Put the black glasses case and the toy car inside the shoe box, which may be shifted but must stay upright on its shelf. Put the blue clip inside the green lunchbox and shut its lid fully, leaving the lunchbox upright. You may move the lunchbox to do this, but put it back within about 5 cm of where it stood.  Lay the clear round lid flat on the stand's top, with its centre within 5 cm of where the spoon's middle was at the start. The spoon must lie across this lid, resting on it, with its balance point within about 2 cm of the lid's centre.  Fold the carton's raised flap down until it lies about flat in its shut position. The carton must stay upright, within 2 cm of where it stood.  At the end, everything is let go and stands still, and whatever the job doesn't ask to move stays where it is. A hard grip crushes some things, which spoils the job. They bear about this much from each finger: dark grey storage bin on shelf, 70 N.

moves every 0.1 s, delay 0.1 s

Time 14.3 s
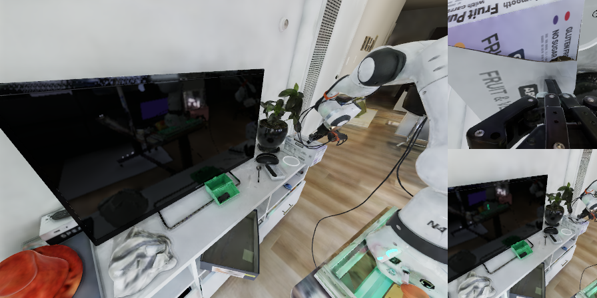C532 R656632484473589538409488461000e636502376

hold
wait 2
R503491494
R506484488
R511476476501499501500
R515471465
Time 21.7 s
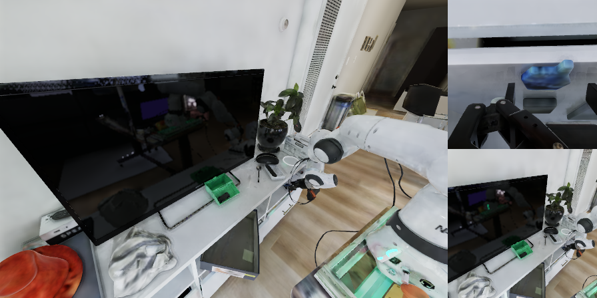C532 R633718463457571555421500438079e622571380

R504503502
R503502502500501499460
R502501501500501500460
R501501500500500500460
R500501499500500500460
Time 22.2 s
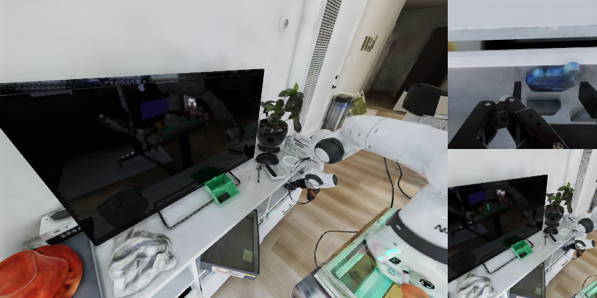C532 R634718463458572555420500439056e623572380

R500500499500500500460
R499500498500500500460
R499500499500500499460
R499500499500500499460
hold
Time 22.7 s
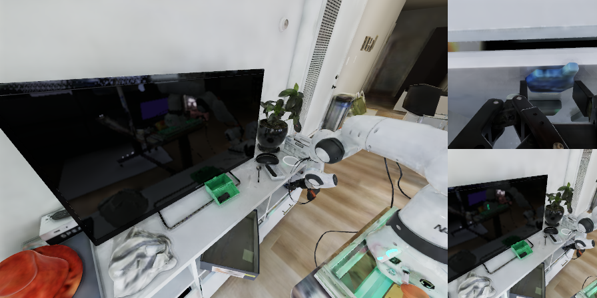C532 R634718463458572555420500440054e623570381

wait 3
R503494494
R506488490
R511478483
R516468476e500455514
R519456471e498443515
R520446468
R517447470502499502490
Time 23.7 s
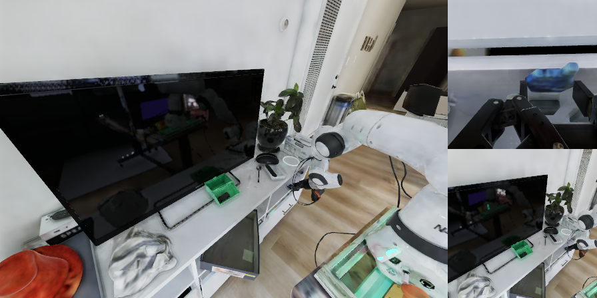C532 R640713457460574554420501440054e623564382

R514450473502499503490
R508461481502499503490
R503471487e493473503
R500479492e492482501
R500483495
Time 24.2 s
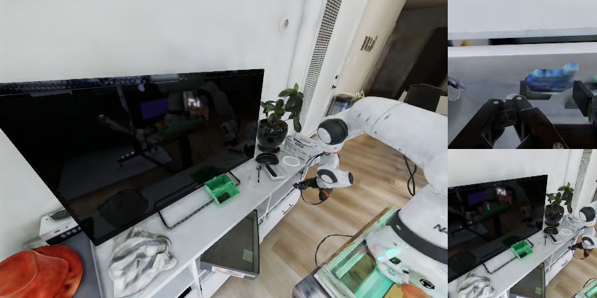C532 R643705451459573555420500440054e623553385

R499485497
R500485498
R501487499
R502490500
R501495500
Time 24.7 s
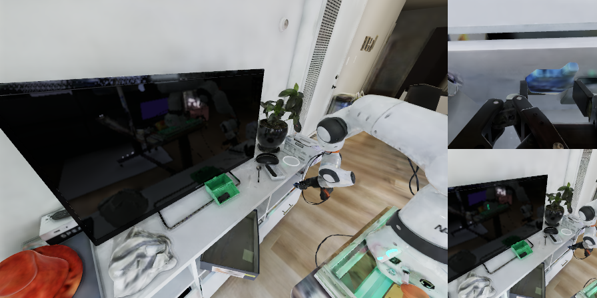C532 R643701450457572555421500439054e622551385

hold
hold
R500502500
R500502501
R500502501
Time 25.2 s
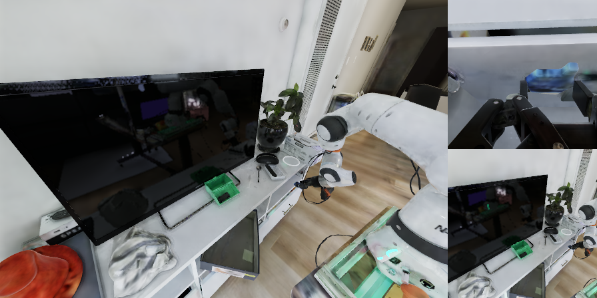C532 R643700450457572555421500439054e621550385

R500502501
R500502501
R500502501
R500502501
R500502501
R500502501
R500502501
R500502501
R500502501
R500502501
R500502501
R500502501
R500502500
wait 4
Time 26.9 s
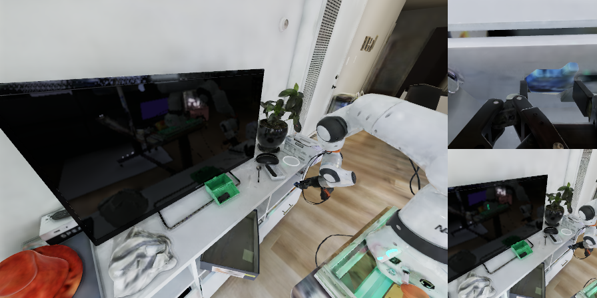C532 R643701450457572555421500439054e621550385

hold
R503492495498506499490
R506485490497512498490
R508474482495519498490
R506463476494524497490e469451495
R501451474491522499490e467439492
R496443472488519501490
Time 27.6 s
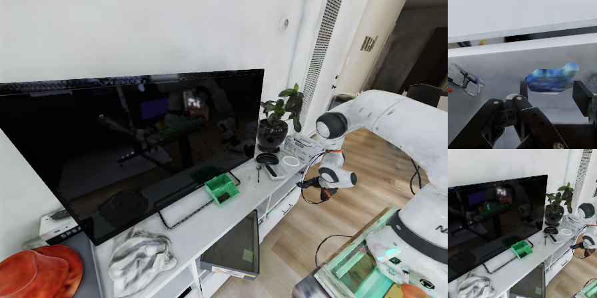C532 R647697447471574561410501456054e618543384

R488429474484513504490
R484418477481508506490
R487432481485505506490
R484428483484503507490
R480428479481503509490
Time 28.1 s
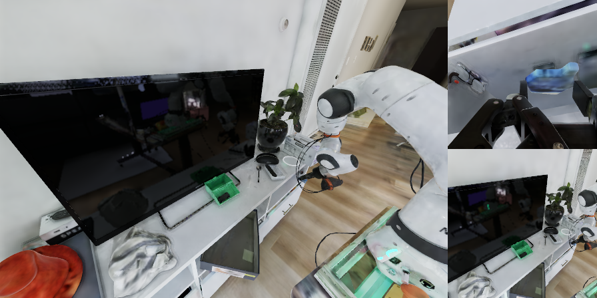C532 R642676444473583549407491464054e612522380

R468427475477502510490
R458424476475502510490
R465442479482502507490
R464455478487500503490
R464467475490499500490
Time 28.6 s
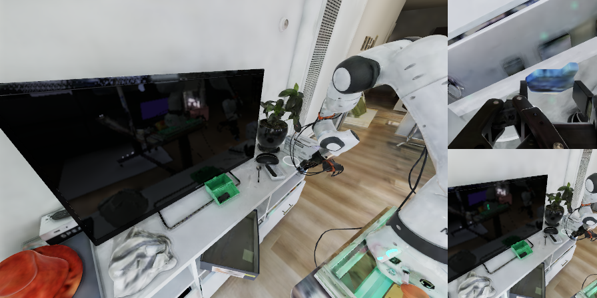C532 R630655442463589529409473467054e612503373

R461473473490497499490
R469478477492498499490
R466479480493498498490
R464481480494498498490
R459482480493497498490
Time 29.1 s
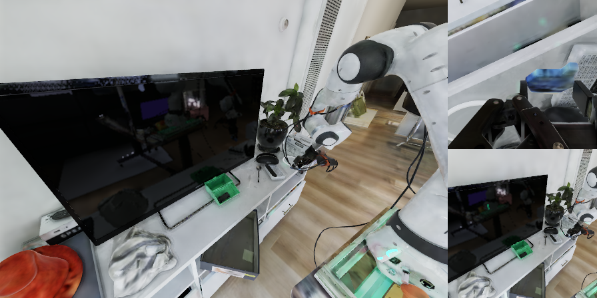C532 R616650437463591520411471465054e608496367

R468484482494498498490
R467484482494498497490
R465485482494498497490
R461484481494497497490
R469486483495498498490
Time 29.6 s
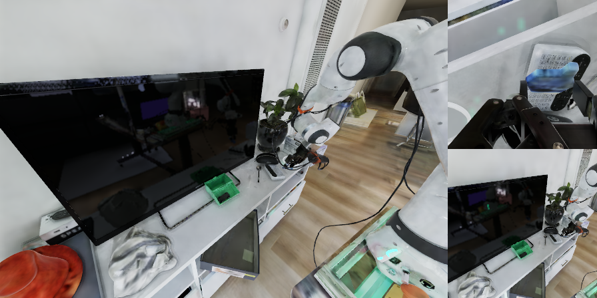C532 R601648434463592512413471461054e602494363

R467486484495498498490
R466486484494498497490
R462485484494498497490
R469486487495499497490
R467486488495498497490
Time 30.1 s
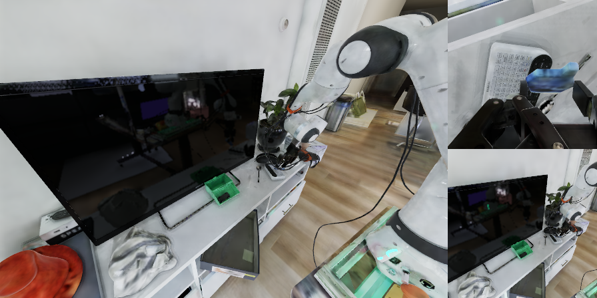C532 R587645430464593505415470457054e597493358

R465487489495498497490
R460486490495497497490
R467488491496499498490e496493490
R465488490495498498490e496494490
R465488490495498498490
